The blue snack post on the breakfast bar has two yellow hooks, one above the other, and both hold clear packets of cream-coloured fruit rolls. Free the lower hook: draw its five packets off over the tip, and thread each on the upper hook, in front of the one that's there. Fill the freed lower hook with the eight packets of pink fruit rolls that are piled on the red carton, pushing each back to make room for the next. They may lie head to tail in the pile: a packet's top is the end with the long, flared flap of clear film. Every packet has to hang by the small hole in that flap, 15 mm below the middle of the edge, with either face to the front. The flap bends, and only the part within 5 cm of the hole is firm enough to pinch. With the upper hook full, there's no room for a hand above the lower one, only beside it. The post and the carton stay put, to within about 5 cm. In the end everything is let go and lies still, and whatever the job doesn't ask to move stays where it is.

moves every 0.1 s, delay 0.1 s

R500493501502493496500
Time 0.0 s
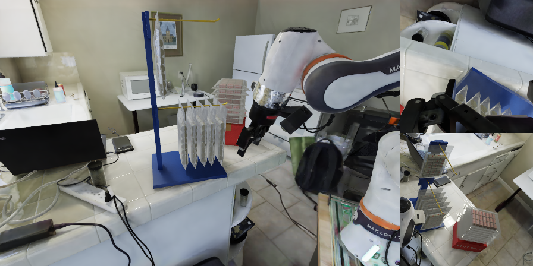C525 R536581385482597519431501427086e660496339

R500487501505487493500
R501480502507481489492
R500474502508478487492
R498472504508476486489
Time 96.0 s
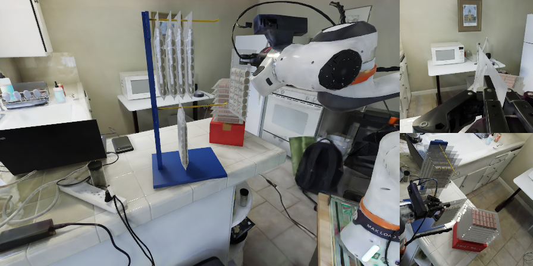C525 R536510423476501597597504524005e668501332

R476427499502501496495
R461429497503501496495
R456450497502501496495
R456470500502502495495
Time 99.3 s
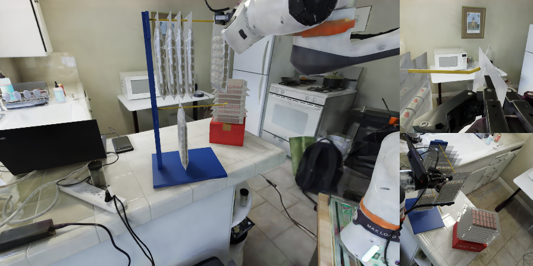C525 R518487421476500597597500524005e651494339

R501502499
hold
hold
hold
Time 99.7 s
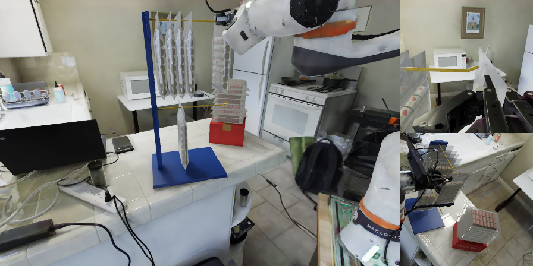C525 R518488420476500597597500524005e652494339

hold
R497501500
R495501499
R492500499
R489500499
R486501499
R484501498
R482501499
R480500499
R480500500
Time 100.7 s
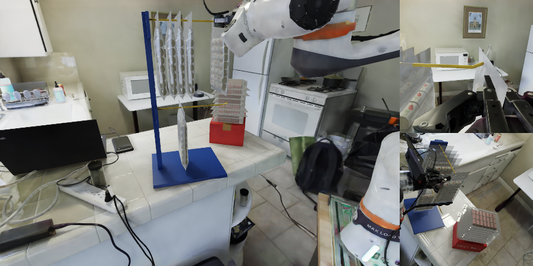C525 R516489419476500597597499524005e651494339

R478500499
R476501498
R476502497
R476503497
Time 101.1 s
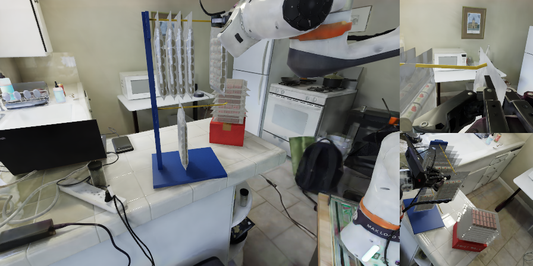C525 R514489419476500597597498524005e649493340

R477502498
R481501499
R485499500499501503495
R488498500499501503495
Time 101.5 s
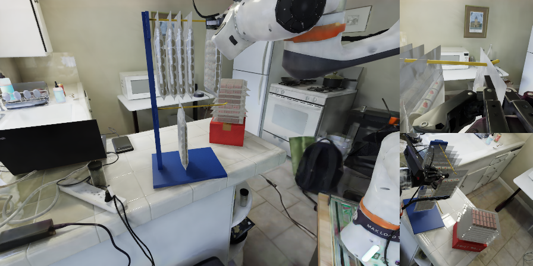C525 R511490418475500597597498525005e647493341

R490498501499501503495
R490498501499501503495
R491498501
R491498501
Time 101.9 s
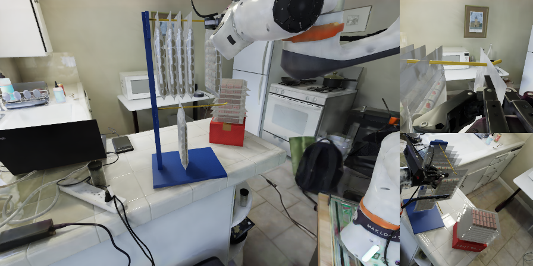C525 R510490418476500597597499524005e645492342

R494498502
R497499503
R500499503
R502499502
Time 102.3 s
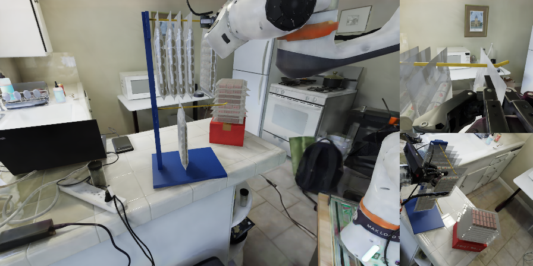C525 R508490418476501597597501524005e643492343

R503499501
R502500500
R502500499
R502500499
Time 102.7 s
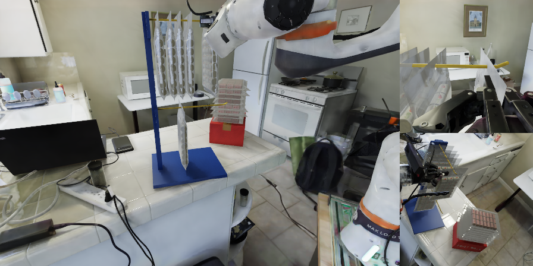C525 R508489419476501597597501524005e643492343

R502500499
R502500499
R502500500
R502500500
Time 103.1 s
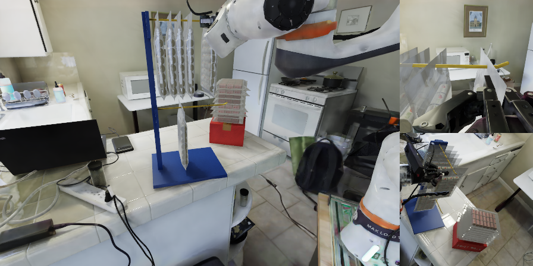C525 R508489418476501597597501524005e643492343

R502500500
R502500500
R502500500
R502500500
R502501500
R502501500
R502501500
R501501500
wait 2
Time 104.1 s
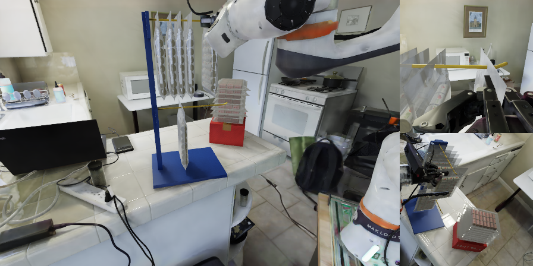C525 R508489418476500597597501524005e643492343

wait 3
R497500499
R494500499
R486501496
R479501495
R477501495
R474500496
R473500496
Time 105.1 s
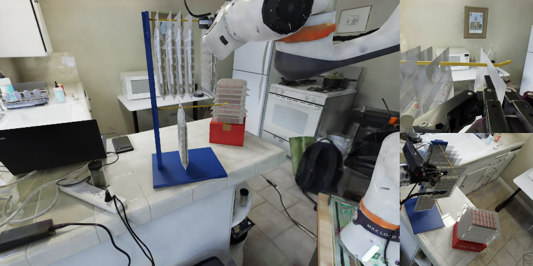C525 R507490417476500597597499524005e642492343

R474499496
R475500496
R476500497
R479500498
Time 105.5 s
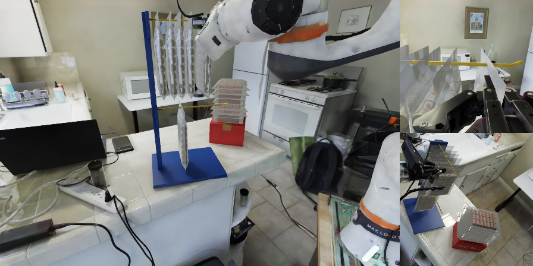C525 R502490416476499597597499524005e638491345

R480500498
R480500498
R482500498
R484500499
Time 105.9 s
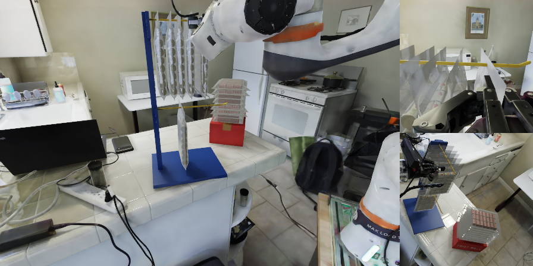C525 R500490416476499597597499524005e636491346

R486500499
R488500500
R489500500
R490500500499500501514
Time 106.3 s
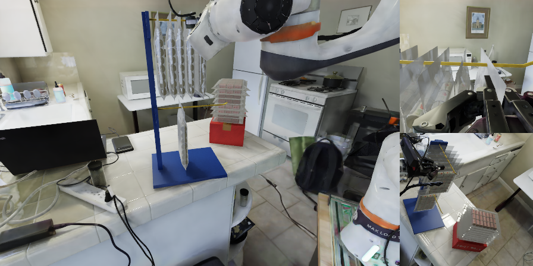C525 R498490415476500597597500524005e634491347

R493500501499500500511
R496500501500500500510
R499504501
R500506500
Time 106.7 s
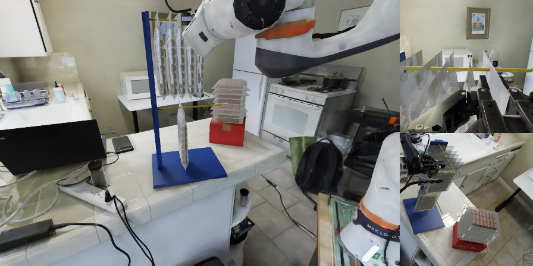C525 R496488415476499597597501524016e632491348

R501506500
R502505499
R502504500
R503503499
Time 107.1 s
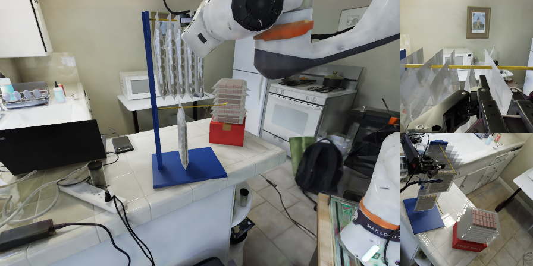C525 R496489416476500597597501524016e632491348

R503503499
R503503499
R503502500
R503501500
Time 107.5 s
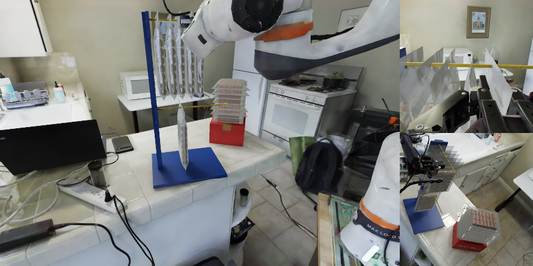C525 R496490415476500597597500524016e632491348

R503500500
R503499499
R503499499
R502499500
R502499500
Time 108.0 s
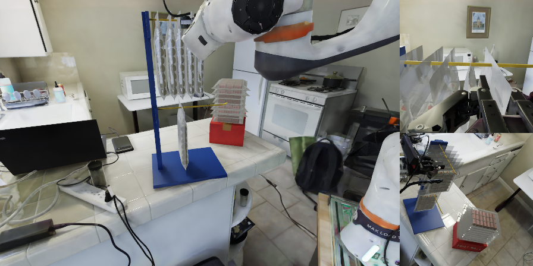C525 R496490415476500597597500524016e632491348

hold
hold
hold
hold
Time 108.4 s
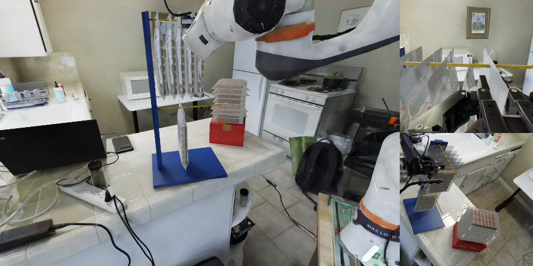C525 R496490415476500597597500524016e633491348

hold
R501501494
R503501488
R506500474
R509500461
R511502452
R512504449
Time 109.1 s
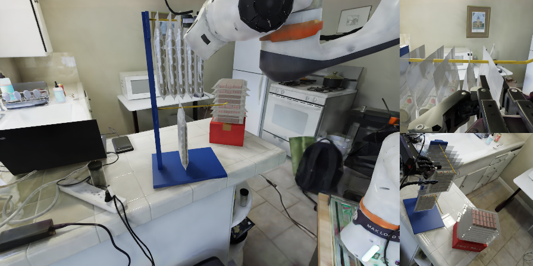C525 R498490409476500597597501524016e634491346

R507518459
R502531471
R497536482
R493541489
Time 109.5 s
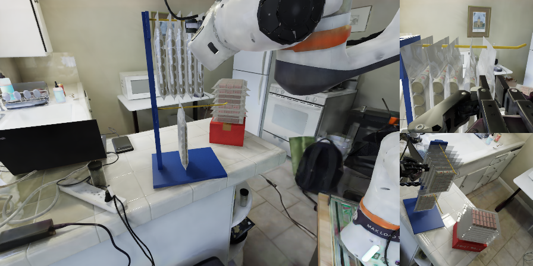C525 R500495397476500597597500524016e636492344

R489544491
R485546491
R486535492
R484534492
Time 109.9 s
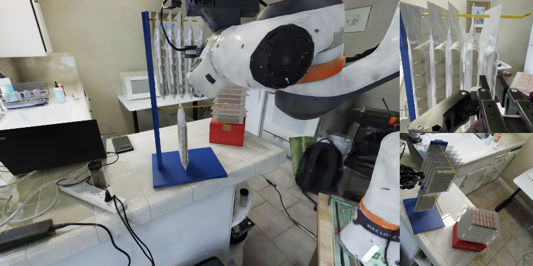C525 R499510395477501597597500523016e633492345

R483534492
R482539490
R483532491
R482534490501499500505
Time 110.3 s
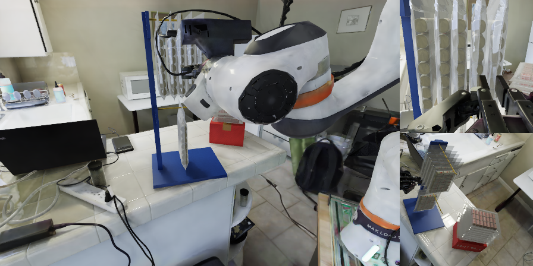C525 R497520394477501597597500523016e628492347

R482536490501499501505
R481540488
R483533489
R482535489
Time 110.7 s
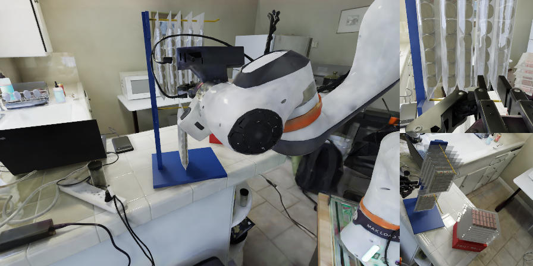C525 R494533393477502597597500523021e621492351

R482537489
R482542489
R484534490
R485537492
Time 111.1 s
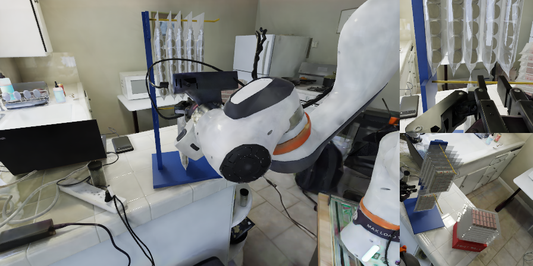C525 R492542392478502597597500522021e614494354

R486537495
R487537496
R488529495
R487519502
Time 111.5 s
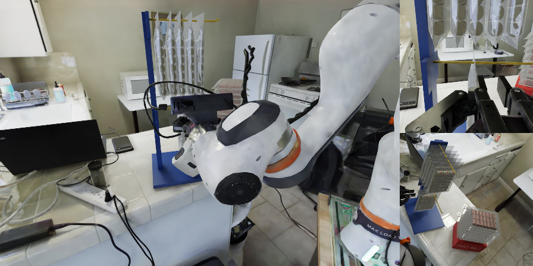C525 R491553393478502597597500522021e608496358

R487510507
R487505510
R487504509
R486504507
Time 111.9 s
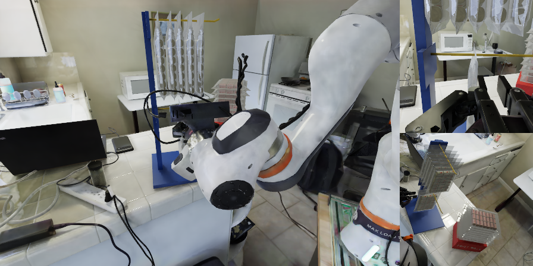C525 R490557396478501598598500522021e605497360

R486504505
R485503505
R484503505500497500500
R484503506500497500500
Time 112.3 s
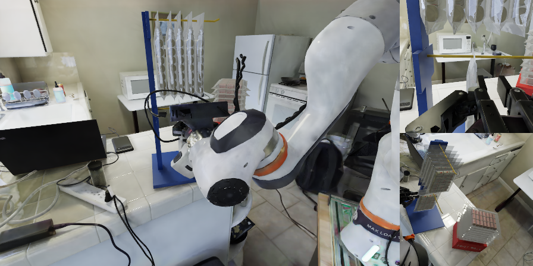C525 R490557399479500598598500521021e604497360

R484503505500497500500
R484504502500497500500
R484504499499496500500
R484504497499496500500
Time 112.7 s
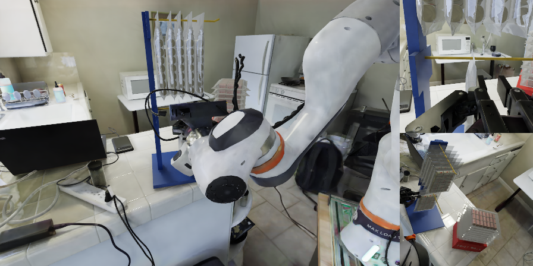C525 R490557401480500598598500520021e604497361

R485503497499496500500
R486502498500497500500
R488502498
R490502499
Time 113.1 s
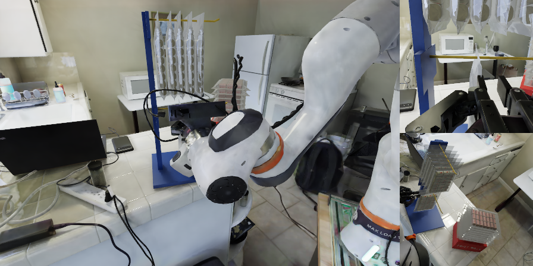C525 R488558401477499597597500523021e604498361

R493502499
R496501499
hold
R500498498
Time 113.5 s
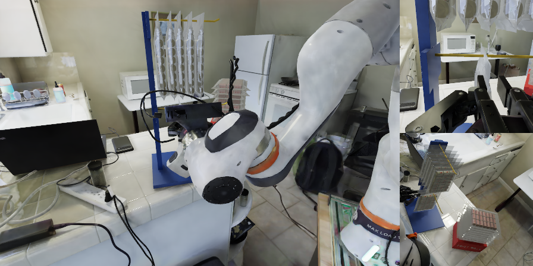C525 R486559401477500597597500523021e602498362

R501498498
R502498498
R502499499
R502499500
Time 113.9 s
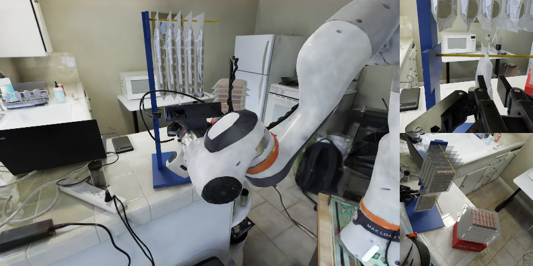C525 R486559401476500597597501523021e602499362

R502498500
R502498500
R502498500
R502498500
R502498503
R501498505
R500498509
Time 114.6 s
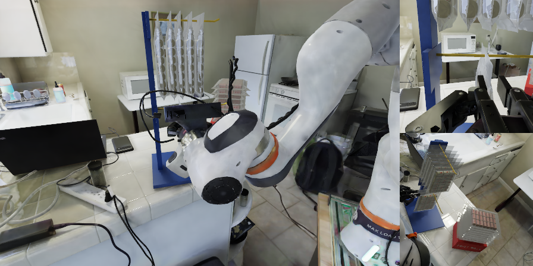C525 R486559401477500597597501523021e602499362

R499498512
R497498516
R495498518
R494499515
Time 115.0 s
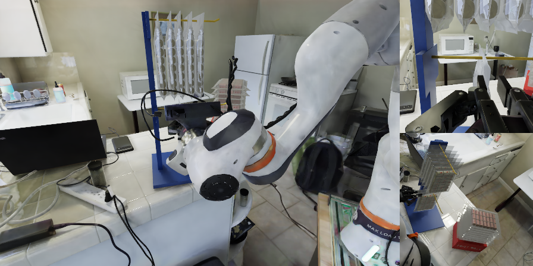C525 R486558405478499598598500522021e602499363

R494499515
R494499513
R494500513
R494500513
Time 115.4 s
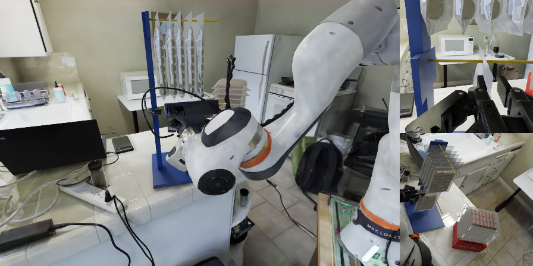C525 R485558408478499598598500522021e602499363

R495500511
R495500511
R495501511
R495501509
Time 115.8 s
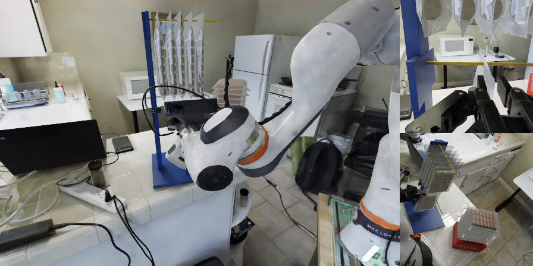C525 R485558410478499598598500522021e602499364

R495501506
R496501504
R496501503
R496501503498498499479
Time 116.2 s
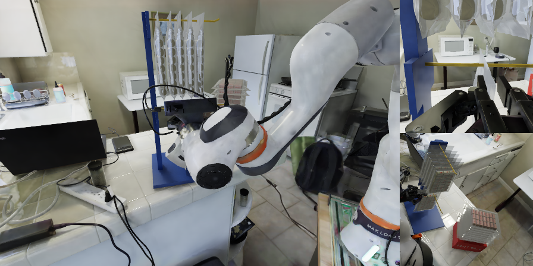C525 R485558412478499598598500522021e602499364

R496501503498498499479
R497500503499499499482
R499499502500499500493
R500499500500499500495
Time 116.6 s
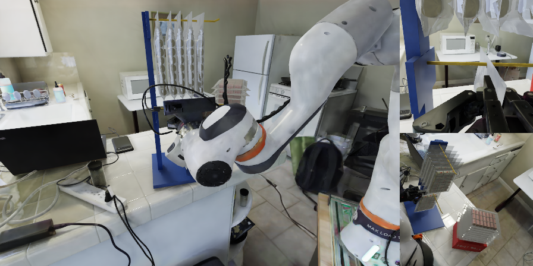C525 R483558412477500597597500523005e602499365

R500499499500500500495
R501499499500500500495
hold
hold
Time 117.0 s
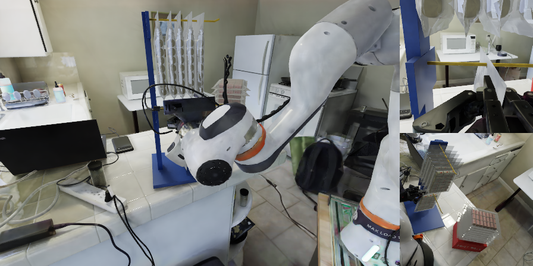C525 R483558412476501597597500524005e603498365

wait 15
R506499500
R510499501
R521499503
R530498506
R540498509
R546498512
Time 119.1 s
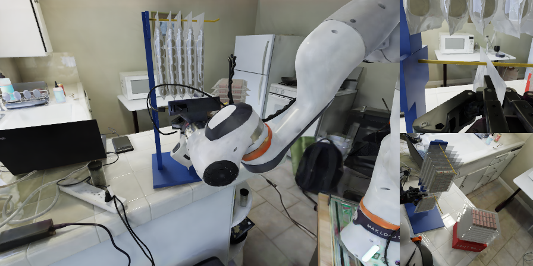C525 R489558413477500597597498523005e607496362

R551498513
R553498513499499503495
R553498513499499503495
R553498513499499504495
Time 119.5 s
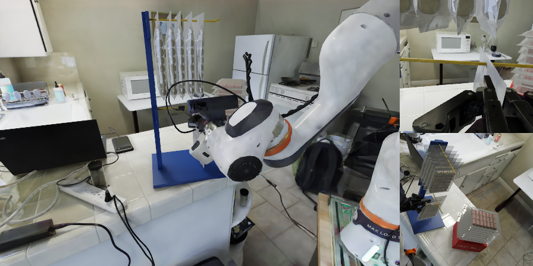C525 R503558416477501597597497523005e619493356

R552498512500500504495
R552498512499500504495
R546497510499500504495
R540495509499499504495
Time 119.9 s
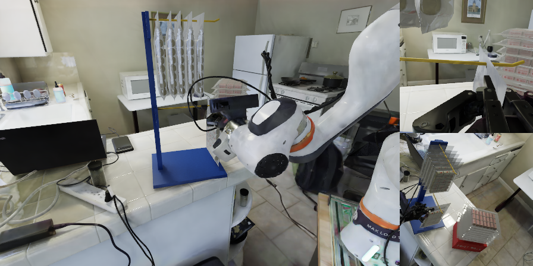C525 R515558420477500597597496523005e630491349

R533493507499499504495
R528490506499499504495
R527487504499499504495
R529486504499499504495
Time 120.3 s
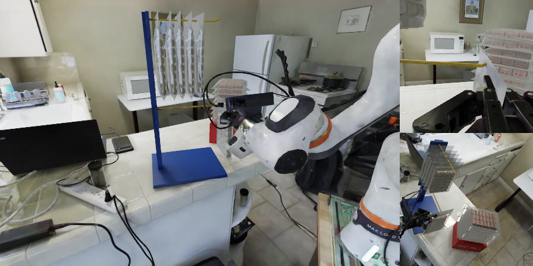C525 R525557422477500597597497523005e640492342

R527480502499500503495
R524472501499500503495
R515455498
R507442496
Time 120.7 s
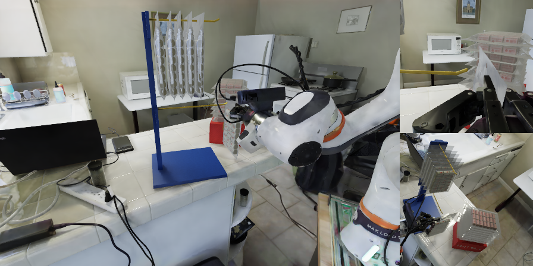C525 R534552424478500598598499522005e651495336

R502429496
R498420496
R495415496
R493414497
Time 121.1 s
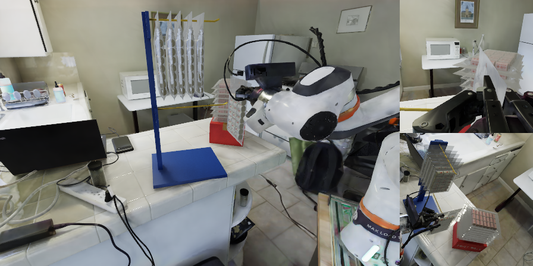C525 R536535424478499598598499522005e660498332

R492415499
R491416500
R489418501
R486419501
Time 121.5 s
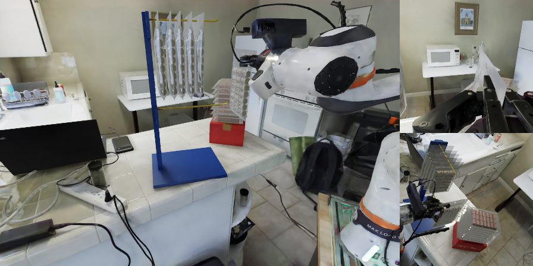C525 R537508423478498598598500522005e666501330

R469432499498498500495
R453445496497498500495
R448468498497498500495
R450485501497499499495
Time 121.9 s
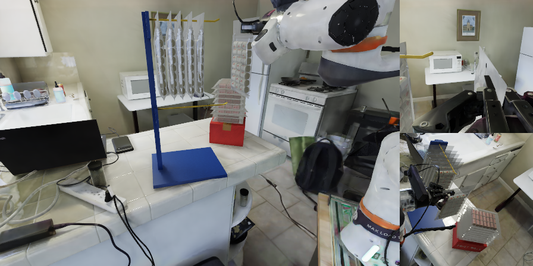C525 R532489420476497597597500524005e665500332

R458495505497501499495
R466497506497502500495
R473495506498503500495
R478494505498503501495
